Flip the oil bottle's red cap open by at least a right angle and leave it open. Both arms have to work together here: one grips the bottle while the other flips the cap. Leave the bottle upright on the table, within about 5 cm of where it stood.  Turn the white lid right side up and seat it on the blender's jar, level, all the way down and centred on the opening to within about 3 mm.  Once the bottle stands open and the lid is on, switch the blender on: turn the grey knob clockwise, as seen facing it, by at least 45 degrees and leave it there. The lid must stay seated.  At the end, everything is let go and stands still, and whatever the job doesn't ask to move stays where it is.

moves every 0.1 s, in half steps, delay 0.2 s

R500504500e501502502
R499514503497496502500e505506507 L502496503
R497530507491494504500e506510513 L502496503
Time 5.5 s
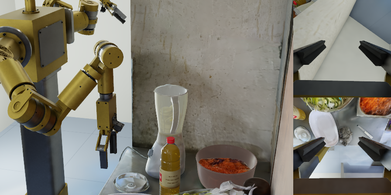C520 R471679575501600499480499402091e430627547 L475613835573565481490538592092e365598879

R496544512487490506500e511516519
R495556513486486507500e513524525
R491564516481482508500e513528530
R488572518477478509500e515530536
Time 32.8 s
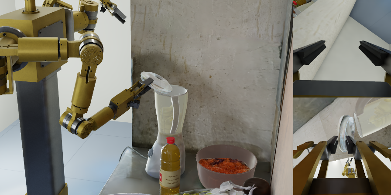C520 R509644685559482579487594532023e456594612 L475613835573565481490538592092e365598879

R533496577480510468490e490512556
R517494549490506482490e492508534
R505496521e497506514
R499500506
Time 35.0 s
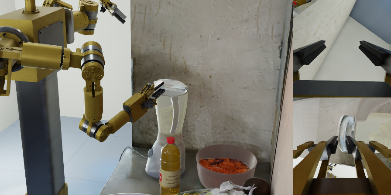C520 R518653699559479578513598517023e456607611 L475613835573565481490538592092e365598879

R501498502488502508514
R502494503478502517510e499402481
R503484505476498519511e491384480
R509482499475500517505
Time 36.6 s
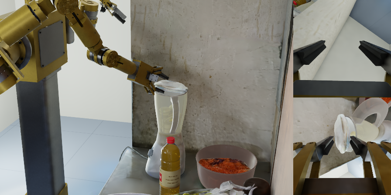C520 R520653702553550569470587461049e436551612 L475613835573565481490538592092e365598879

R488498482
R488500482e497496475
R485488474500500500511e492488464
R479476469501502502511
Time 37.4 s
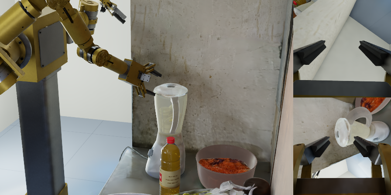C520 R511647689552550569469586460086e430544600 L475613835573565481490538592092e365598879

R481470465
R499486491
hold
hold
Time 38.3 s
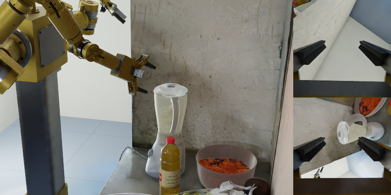C520 R507641681554549569468587463090e424539592 L475613835573565481490538592092e365598879

R559512459515520507500e527522496
R568512454517522508500e531528496
R569520448520522511500e533532495
R573524440522522511500e537538494
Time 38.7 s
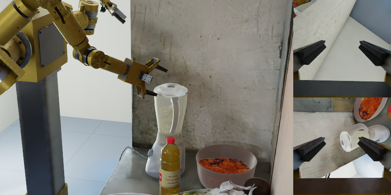C520 R521642673562543566458589481090e430545591 L475613835573565481490538592092e365598879

R571528434522522511500e538540496
R568534429522522511500e538544496
R565536429523522513500e537548494
R557542427523518513500e537552494
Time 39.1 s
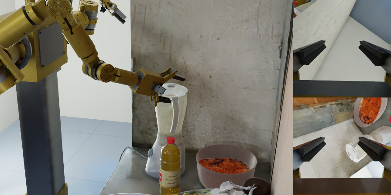C520 R537646660569537562450586505090e437553590 L475613835573565481490538592092e365598879

R549544430523516513500e538556496
R539552432523514513500e535560495
R529554439523510513500e535564495
R519560446521506517500e533564495
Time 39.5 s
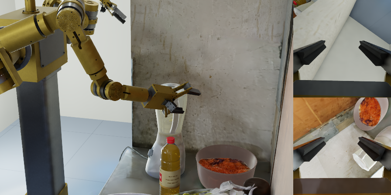C520 R548653645574531560444578529090e445564589 L475613835573565481490538592092e365598879

R507562454521504517500e528564495
R497562463521500517500e527566496
R484566472520496522500e522566497
R472570480519494524500e519564496
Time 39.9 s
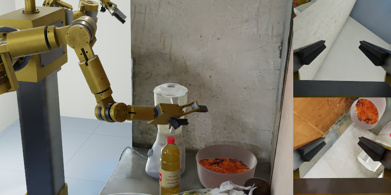C520 R551664636572529563436563544090e451577588 L475613835573565481490538592092e365598879

R463568489519492524500e518564498
R457570493518492526500e513564498
R450570501514490527500e511558498
R443566505512488528500e508556497
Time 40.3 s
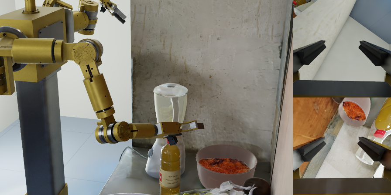C520 R544676634563530572424542549090e455590588 L475613835573565481490538592092e365598879

R441562506512488528500e506554498
R438558506511488526500e503552498
R440554507509490528500e502546499
R444546507507492524500e500538500
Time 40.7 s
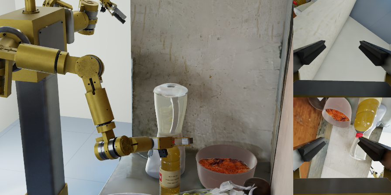C520 R531688636549534580413520544090e456601588 L475613835573565481490538592092e365598879

R451538507506492520500e499534498
R460530505504492517500e499528498
R470522501503494512500e499520498
R483514500502498506500e499512498
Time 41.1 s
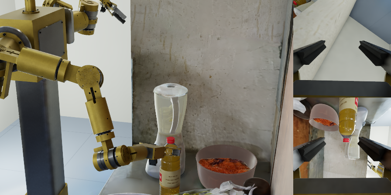C520 R522695638539537584408505540090e456607588 L475613835573565481490538592092e365598879

R494508499e500502500
hold
hold
hold
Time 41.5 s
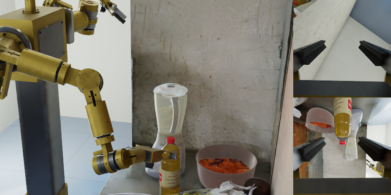C520 R519698638536537586408501538090e456611588 L475613835573565481490538592092e365598879

hold
R506512515e501510504
R517544554498496501500e500536517
R531572595e497566531
R536578616e491580540
R530566608503502501500e489574537
R518542572e490550524
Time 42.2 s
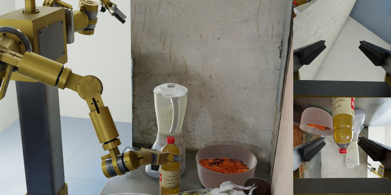C520 R526710654535539585407501537090e456619592 L475613835573565481490538592092e365598879

R504514531e495522511
R498502508
hold
hold
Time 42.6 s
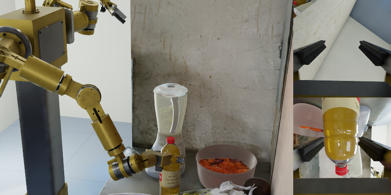C520 R528716663535538586408500538090e454627596 L475613835573565481490538592092e365598879

hold
R500500500500500500460 L500500500500500500460
R501502502502500499460 L500500500500500500460
R501500502502500499460 L500500500500500500460
R499502498500500500460 L500500500500500500460
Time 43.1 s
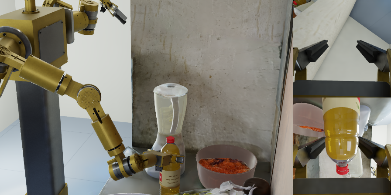C520 R528715663535537586408500538077e454627596 L475613835573565481490538592071e365598879

R500500500500500500460 L500500500500500500460
R500500500500500500460 L500500500500500500470
L500500500500500500490
hold
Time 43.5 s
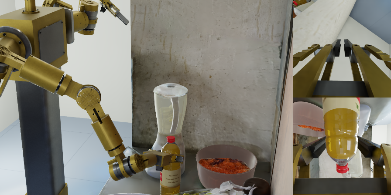C520 R528715664535537586408500538074e454628596 L475613835573565481490538592000e365598879

hold
R500494500
R500486500
R498472501
R501458502
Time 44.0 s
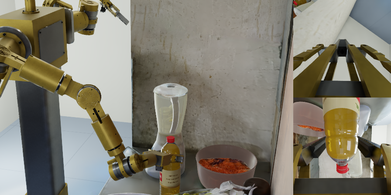C520 R528715663536538585408500538074e455625596 L475613835573565481490538592000e365598879

R493424507
R483396514
R481384522502504499490
R480386528501506497490
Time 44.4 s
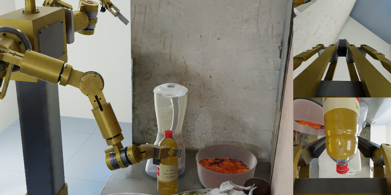C520 R524703663535539585408499538074e457610599 L475613835573565481490538592000e365598879

R478386535502506499490
R477384537502506499490
R474388537499506498490
R473388538501506497490
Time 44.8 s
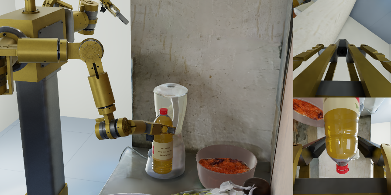C520 R520684668539538584410499543074e456587605 L475613835573565481490538592000e365598879

R473386538501506497490e447386512
R472390536501508497490e439388503
R476380536502508496490
R473384535501506497490
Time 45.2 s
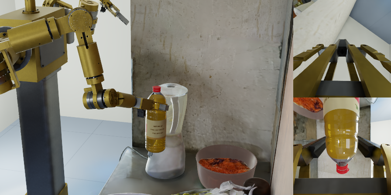C520 R513659676545539581413499549074e444561611 L475613835573565481490538592000e365598879

R472386536501506497490e414404508
R472388536501506497490e406410497
R473382535502506496490
R473384535499506496490
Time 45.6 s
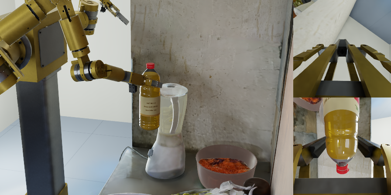C520 R506638683549539578416499554074e428542615 L475613835573565481490538592000e365598879

R484432523e434458499
R496474508e480486482
R500492500
R501496502
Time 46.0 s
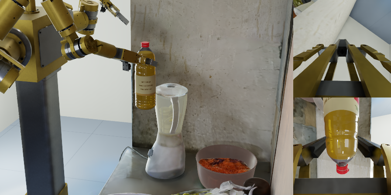C520 R503624688552538577417500556074e414532616 L475613835573565481490538592000e365598879

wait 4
L500498500502500499500e499498498
L497492499508504497500e497490495
L494484499517508496500e493480490
L494476499524510496500e489468483
L492470498533512495500e485458479
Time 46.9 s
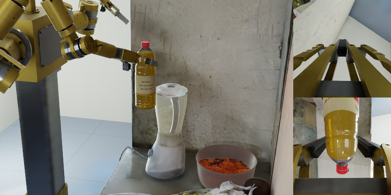C520 R503624688552538577417500556074e414532615 L475611835574565483494532594000e364596878

L491464494539516493500e485454474
L491460487543520492500e484450470
L489458481549522493500e485442464
L489456474556526493500e487436460
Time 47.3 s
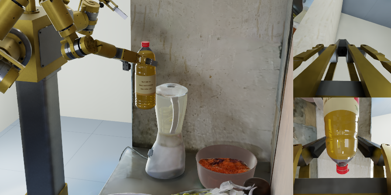C520 R503624688552538577417500556074e414532615 L473604834576565490506509599000e362589874

L490456464560530495500e489432456
L489458452564532498500e493428451
L490464444565534499500e498426448
L491472434567538503500e502428446
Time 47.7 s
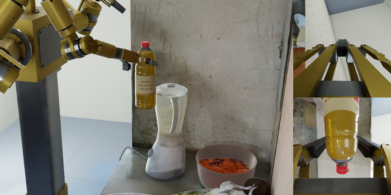C520 R503624688552538577417500556074e414532615 L470594826578563501530460587000e360574864

L490480425568540504500e506432445
L489488420567542505500e509436446
L487498417565544506500e512442446
L485508418563542508500e514444447
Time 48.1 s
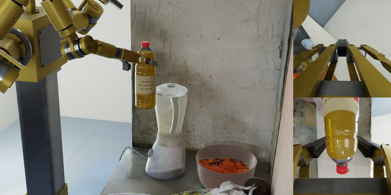C520 R503624688552538577417500556074e414532615 L468589810578562508553427543000e360560853

L483516419560542510500e517448447
L480522421554542512500e519454450
L479526430548538511500e519460453
L479528437544534511500e518466459
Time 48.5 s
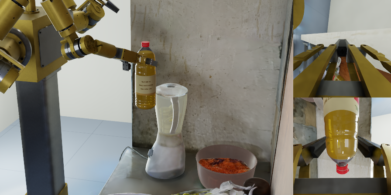C520 R503624688552538577417500556074e414532615 L464591793577563510564424488000e363549843

L481528448538530510500e516470463
L482524459529524507500e512478472
L485518471521518505500e509486482
L491512484512510504500e507492488
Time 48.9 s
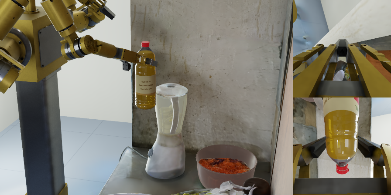C520 R503624688552538577417500556074e414532615 L460596782575565510562435456000e366544836

L497506492e503496493
hold
hold
hold
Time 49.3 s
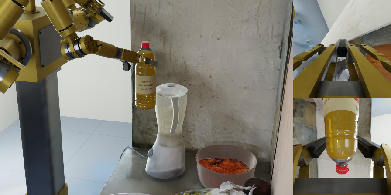C520 R503624688552538577417500556074e414532615 L459598779575566510560440447000e368542833

hold
L502498496501502502500e503496501
L510496483504508502500e509490496
L517496464508518502500e519482489
L525496449514526503500e528474484
L532494434519532504500e537466472
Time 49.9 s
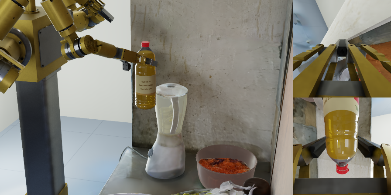C520 R503624688552538577417500556074e414532615 L461597775574566507557443441000e370539832

L538496421522536504500e547462466
L542500409522542504500e553460461
L542504399524546503500e561460458
L543506393526548502500e568460454
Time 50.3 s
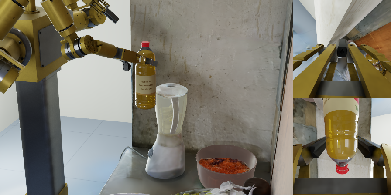C520 R503624688552538577417500556074e414532615 L467596760574567498540453421000e377534827

L543512386527550501500e571464449
L541516382526552499500e573468448
L537522385523552499500e576474448
L533526385521550498500e577480450
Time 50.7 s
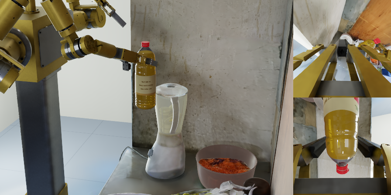C520 R503624688552538577417500556074e414532615 L478597733570569481500473404000e393525816

L529528390519548496500e576486448
L525530398518544495500e570492450
L520530406515540494500e565496453
L516528417513538494500e559500459
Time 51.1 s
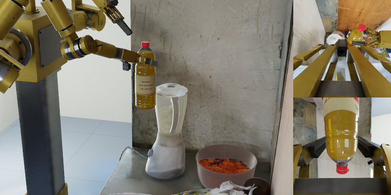C520 R503624688552538577417500556074e414532615 L485601708563570466462489408000e408522806

L513526430511532495500e551502465
L510522444509524496500e540504470
L506518459505516497500e530504477
L501512477502510499500e518502490
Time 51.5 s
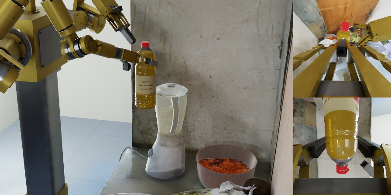C520 R503624688552538577417500556074e414532615 L488605693557570456440499420000e418522799

L500506493e507500495
hold
hold
hold
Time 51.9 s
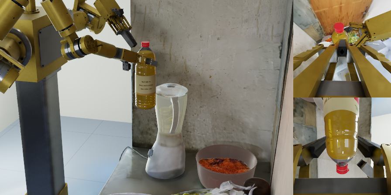C520 R503624688552538577417500556074e414532615 L488606690555570455436500423000e421522797

hold
L502500499
L504500499
L504498499
L506498498
L505500497
L504500499
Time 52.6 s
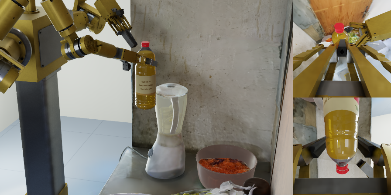C520 R503624688552538577417500556074e414532615 L489606689555570455436500423000e421522797

L504498499
L506498498
L506500498
L504500499
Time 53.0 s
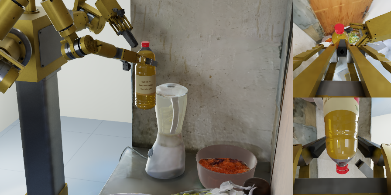C520 R503624688552538577417500556074e414532615 L490606689555570454436500423000e422523797

L504498499e519500499
L506498498e520500501
L502500496
L503500498
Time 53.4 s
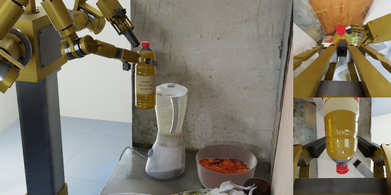C520 R503624688552538577417500556074e414532615 L491606689555570455436500423000e424522797

L506498498
L504500499
L504500499
L506498498
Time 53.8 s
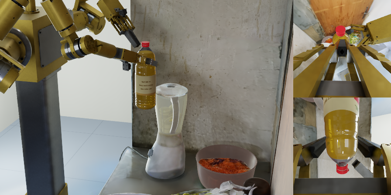C520 R503624688552538577417500556074e414532615 L492606688555570455436500423000e425523796

L506498498
L504500499
L504500499
L503500498e518500498
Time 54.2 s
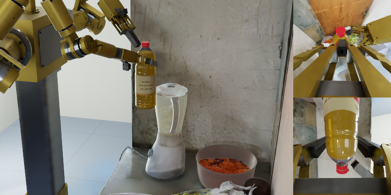C520 R503624688552538577417500556074e414532615 L492606688555570454436500423000e427523796

L503500498e518500498
L502500496
L505500497
L505500497
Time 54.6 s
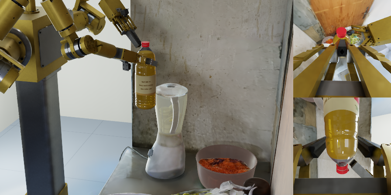C520 R503624688552538577417500556074e414532615 L493606688555570455436500423000e429523796

L505500497
L503500498
L503500498
L505500497
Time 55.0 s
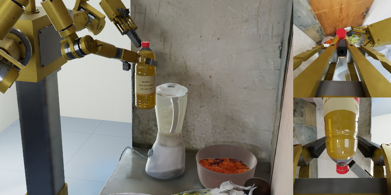C520 R503624688552538577417500556074e414532615 L494606687555570454436500423000e429523796

L505500497
L505500497e515502497
L505500497e518502498
L503500498
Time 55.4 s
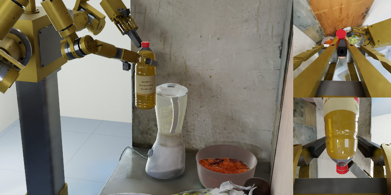C520 R503624688552538577417500556074e414532615 L495606687555570454436500423000e430523795

L500500500
hold
hold
hold
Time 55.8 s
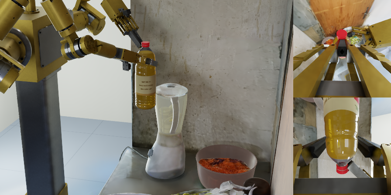C520 R503624688552538577417500556074e414532615 L496606687555570455436500423000e432523795

L502494499
L503488498
L505480497
L505476497
L510476493
L513476491
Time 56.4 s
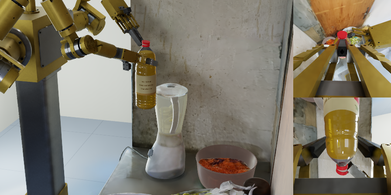C520 R503623688552538577417500556074e414532615 L496603686555570455437500423000e433523795

L518480488
L523480484
L520488484
L519494485
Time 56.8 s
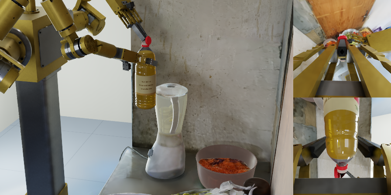C520 R503623688552538577417500556074e414532615 L501597684555570455437500423000e436524794

L520496486
L521498485
L515502490e523508491
L492484506e507498507
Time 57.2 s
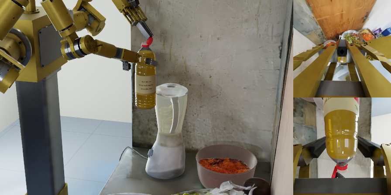C520 R503623688552538577417500556074e414532615 L505595681555570454437500423000e439525792

L470464516
L461450522
L459448525
L476468514
